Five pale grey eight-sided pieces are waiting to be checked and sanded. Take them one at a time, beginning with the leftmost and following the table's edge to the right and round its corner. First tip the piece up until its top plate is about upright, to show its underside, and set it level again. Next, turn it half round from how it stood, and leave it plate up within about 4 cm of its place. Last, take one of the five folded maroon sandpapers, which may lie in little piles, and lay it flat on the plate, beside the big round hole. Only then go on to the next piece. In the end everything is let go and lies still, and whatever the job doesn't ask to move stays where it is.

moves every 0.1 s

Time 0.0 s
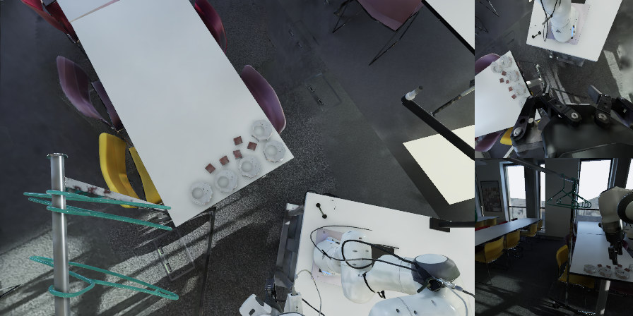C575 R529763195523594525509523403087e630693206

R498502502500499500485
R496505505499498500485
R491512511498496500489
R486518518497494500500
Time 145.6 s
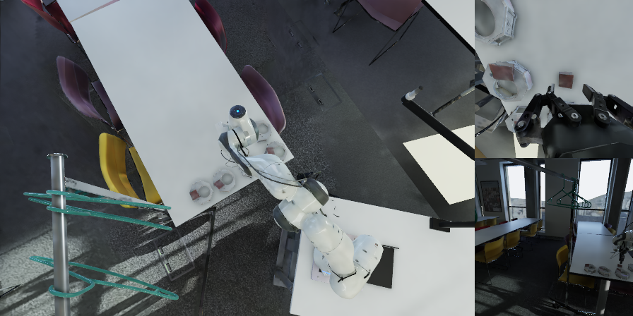C575 R498850370500600499461501592069e553747271

R500511501
R500517502
R498523504
R498528506
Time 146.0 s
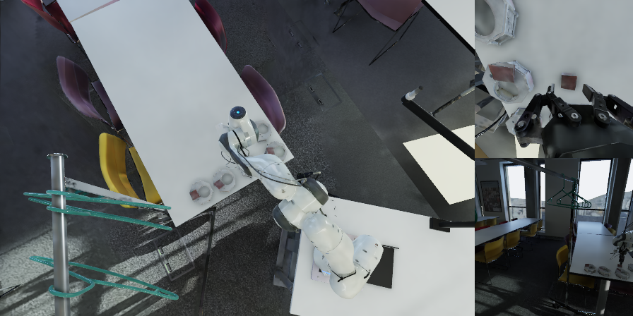C575 R498853369501600497461503592069e553748271

R497530508
R496530510503500501500
R495524511503500502500
R494519511503500502500
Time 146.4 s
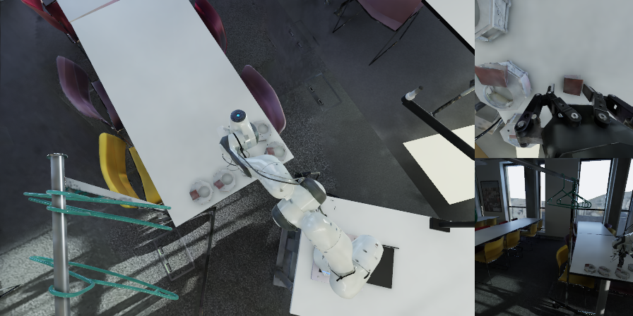C575 R499861368502600497461503592069e553751272

R493512511503500502500
R493508511502500502500
R492506511502500502500
R493505511502500502500
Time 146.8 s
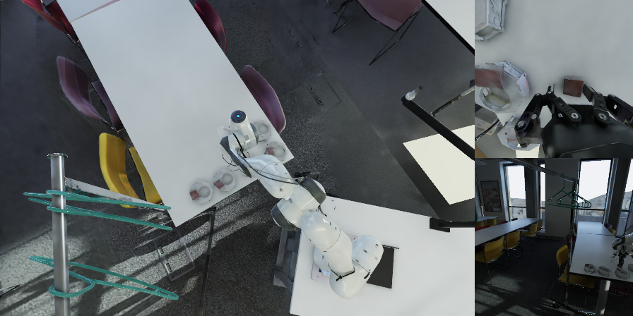C575 R499862369501600498461503592069e553753272

R493505510
R494506509
R494506507
R495505505
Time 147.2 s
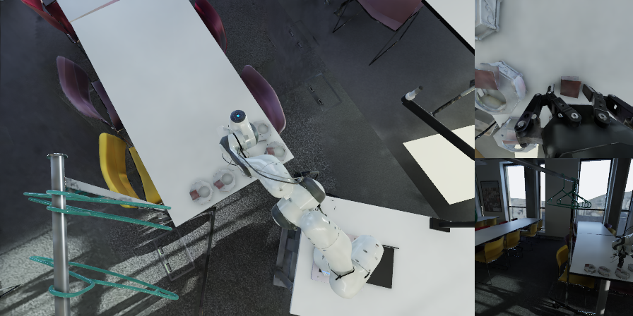C575 R498863370501600499461502592069e553755273

R496503504
R498500502
hold
R500498500
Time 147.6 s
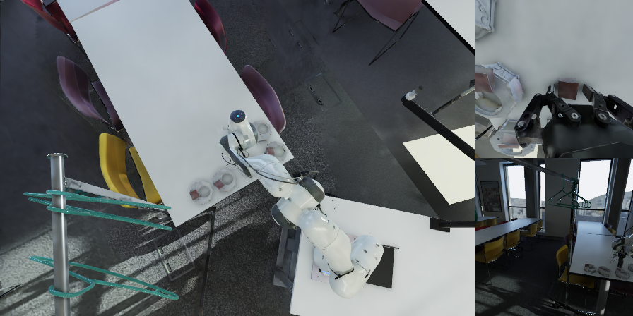C575 R497863371500600499461501592069e553756273

R501498499
R502498498500500500460
R503497496500500500460
R503497496500500500460
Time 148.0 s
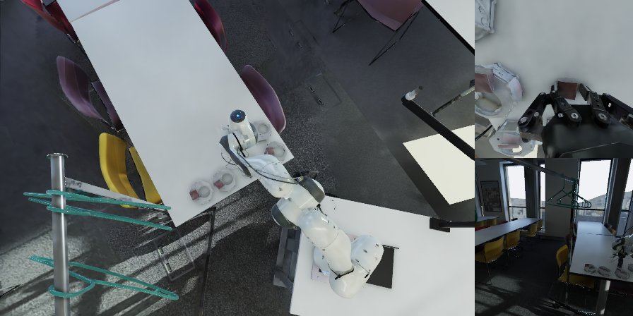C575 R497863372499600500461500592051e553756273

R504498496500500499460
R505497494500500499460
R506498494500500499461
R505498494500500499461
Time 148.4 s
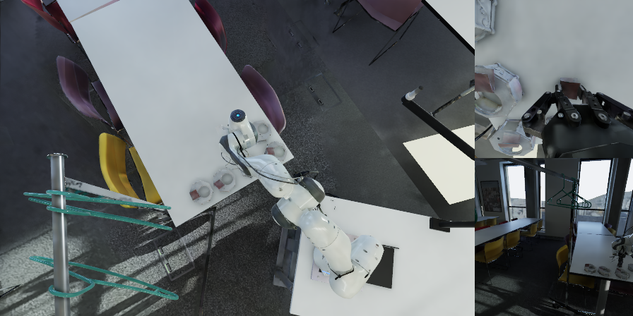C575 R497863372499600500461500592038e553756273

R506498494500500499461
R506498493
R506498493
R506492493
R505485493
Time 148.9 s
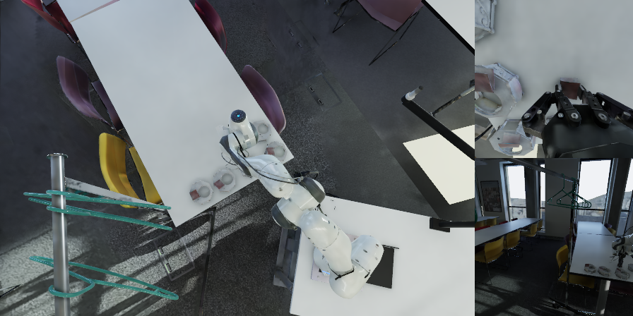C575 R497862372499600500461499592038e553755273

R505473493
R505463494
R508458493499498498490
R510457491498496497490
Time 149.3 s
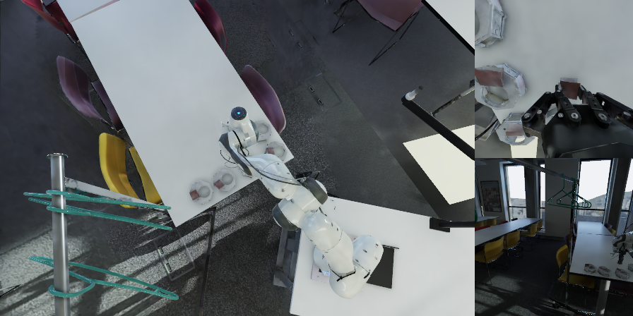C575 R495852373496600502461497592038e554749272

R517467491497486496490
R522478493497477495490
R530490496498462495490
R536497499498451496490
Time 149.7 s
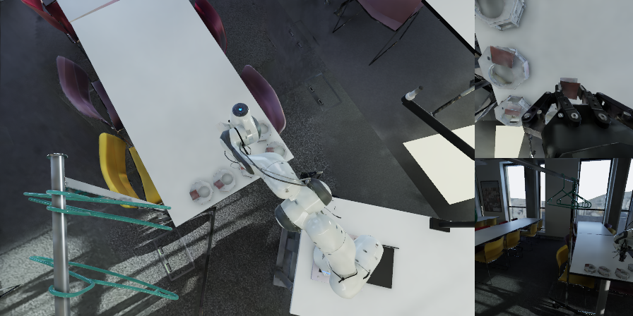C575 R498845373498600502445497584038e555744271

R539500501497443497490
R539500504498438498490
R538499505499436498490
R536498505499435499490
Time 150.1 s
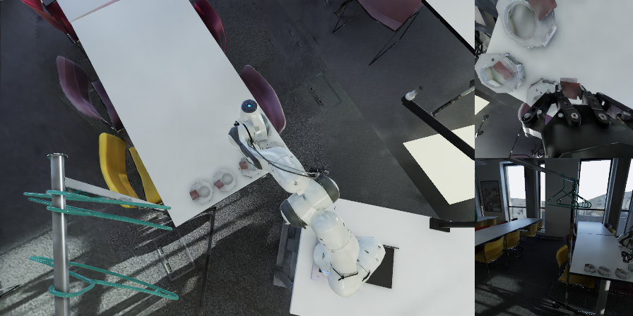C575 R509845376500600501405499532038e561740274

R533498503499437499490
R531498503499440499490
R528498503500447499490
R526499502500454499490
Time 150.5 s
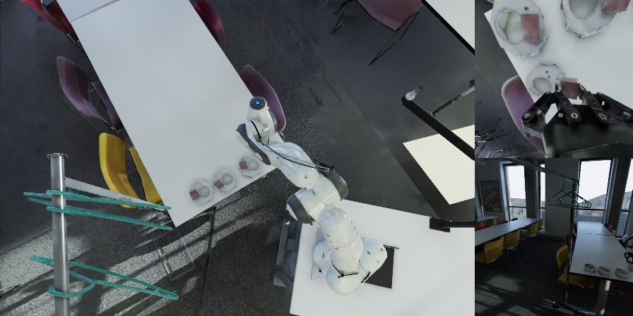C575 R517845379499600500403499475038e567737277

R521500501500463499490
R518502500500470499490
R513505499500480498490
R511508499500487498490
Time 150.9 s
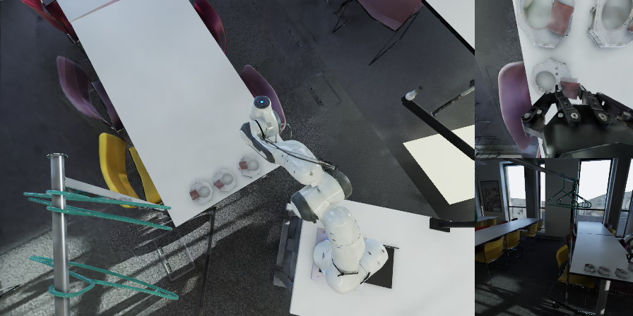C575 R521846379499600500414499450038e570736278

R508510499500492498490
R507512499500495499490
R507514501500496499490
R507515502500497499490
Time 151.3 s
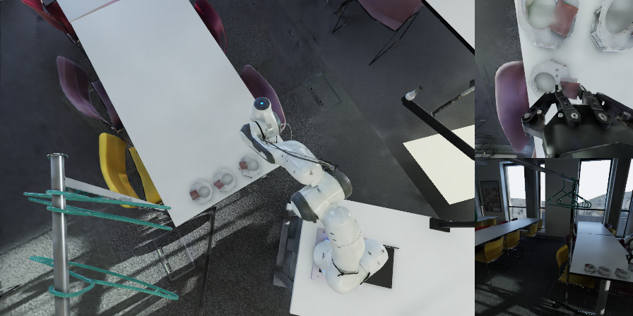C575 R521848378499600500415499447038e570737278

R507514503500497499490
R507513503
R506510503
R506507503
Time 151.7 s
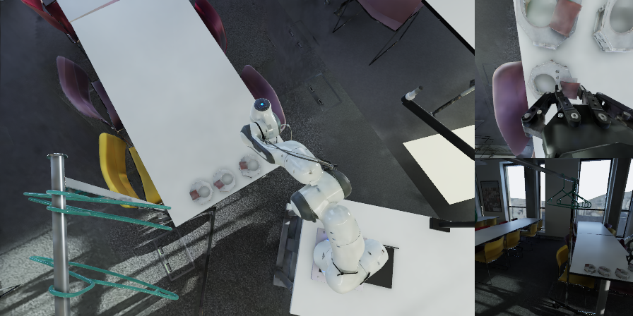C575 R521850378499600499416499446038e570738279

R506506504
R506505504
R505505503
R503503503
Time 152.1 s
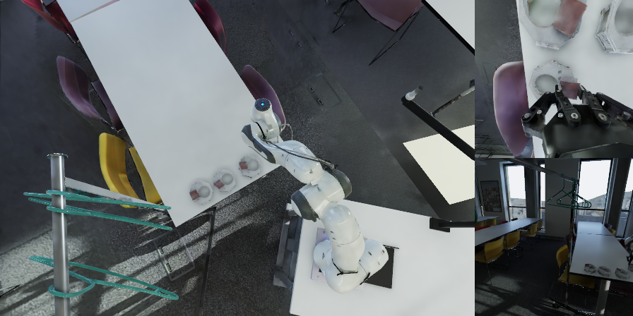C575 R522851378500600499416499445038e570738279

R501502502
hold
hold
hold
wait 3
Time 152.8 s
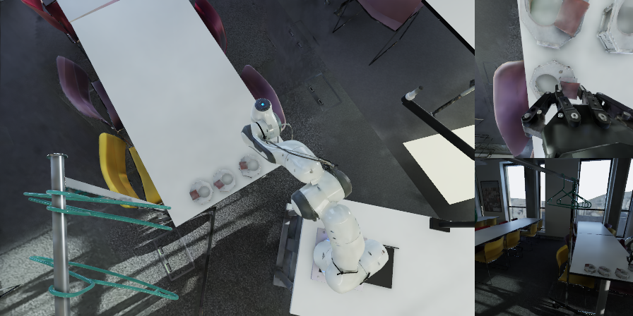C575 R523851379500600500417500444038e570738280

hold
hold
hold
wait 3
R501499499500500499529
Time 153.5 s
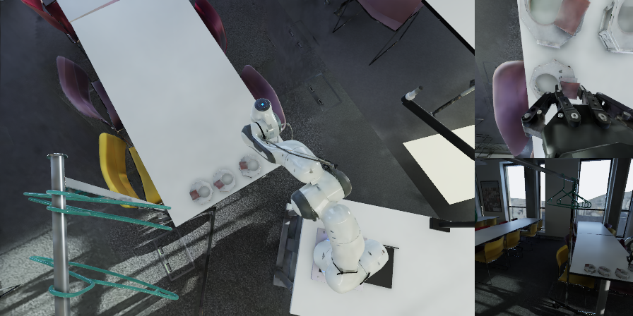C575 R522852379500600500417500444038e570739280

R501499499500500499529
R501499499500500499529
R500499499500501500521
R500492499500501500512
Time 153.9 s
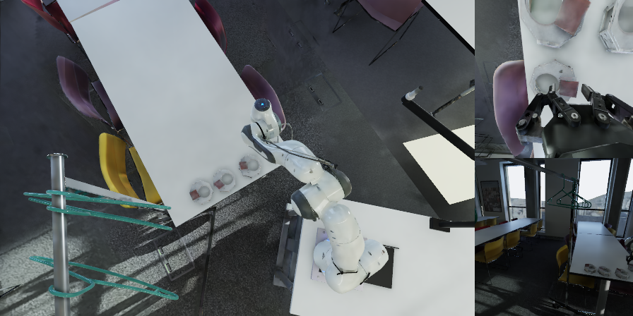C575 R523852379500600500417500444066e570738280

R500486499
R502472497
R504459493
R510446481
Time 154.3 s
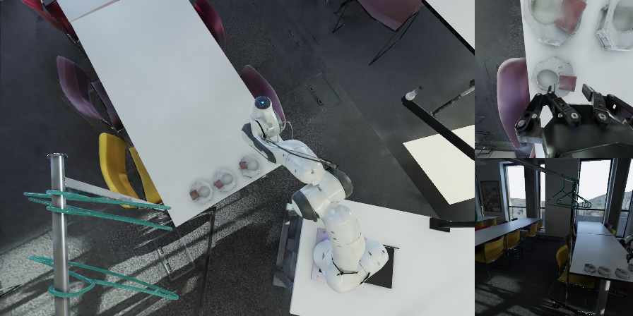C575 R522846380499600501417500444067e571736278

R517438469
R524438456
R529440446
R528452446498501498500
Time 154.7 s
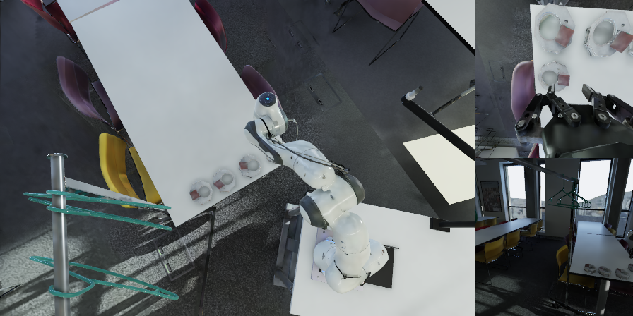C575 R525828375499600502417500444067e575723272

R525464449498501498500
R519479460
R514490470
R510497479
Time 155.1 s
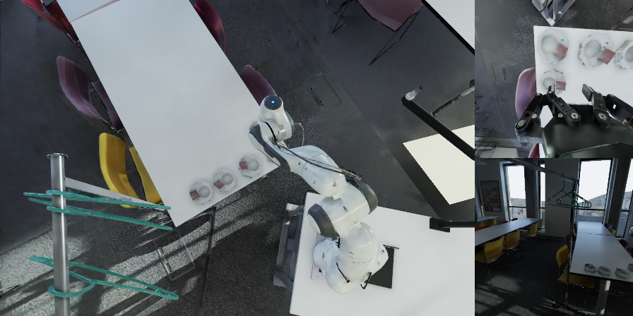C575 R529821367500600500417500444067e578714265

R508500485
R506499489
R505498490
R503497492
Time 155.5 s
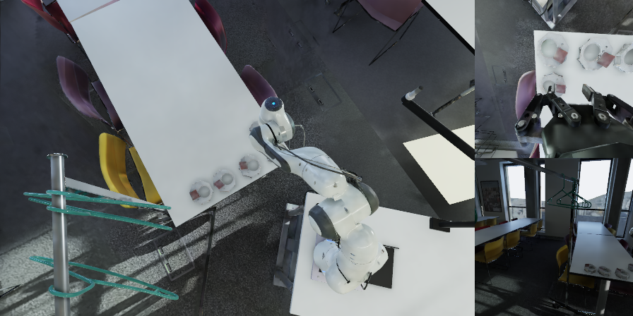C575 R531822364501600499417500445067e579713264

R502497495
R501498498
hold
R500501502
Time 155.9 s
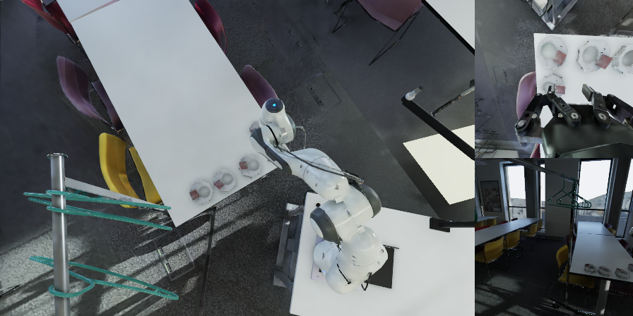C575 R531821363501600500416500445067e579711262

R499502502
R498501502
R498501502
R498501502
R499501502
R499501502
R499501502
R499501502
R499501502
R499501502
R499501502
R499501502
R499501502
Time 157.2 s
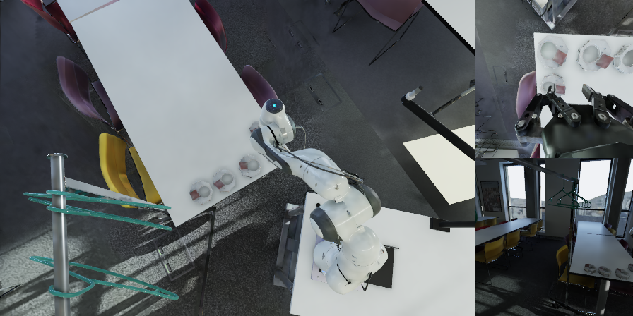C575 R531821363501600500416501445067e579711262

R499500502
hold
hold
hold
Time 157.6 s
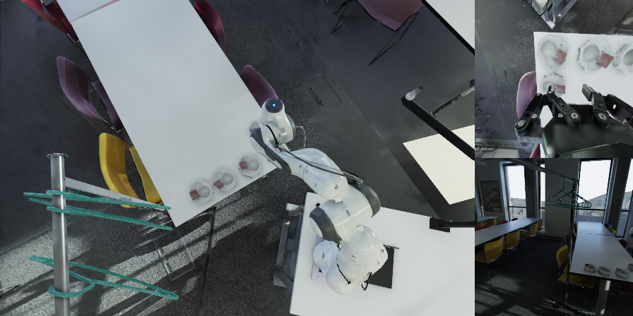C575 R531821364501600500417501445067e579712262

hold
hold
hold
hold
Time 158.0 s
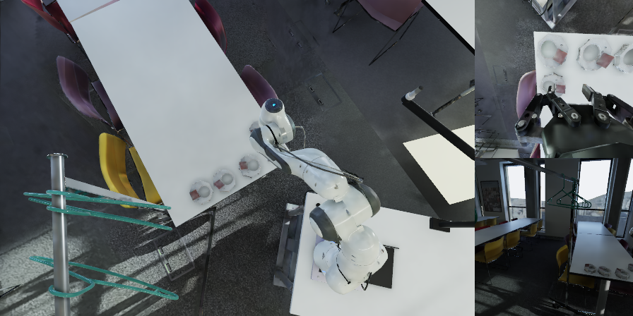C575 R531821364501600500417501445067e579712262

hold
hold
hold
hold
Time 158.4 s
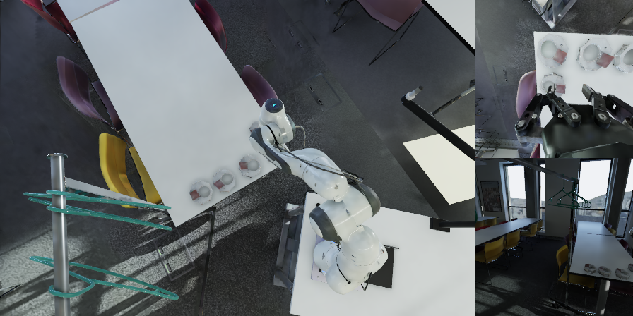C575 R531821364501600500417501445067e579712262

hold
hold
hold
hold
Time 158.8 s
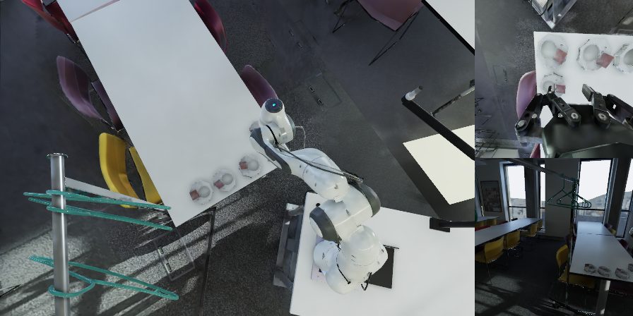C575 R531821364501600500417501445067e579712262

done
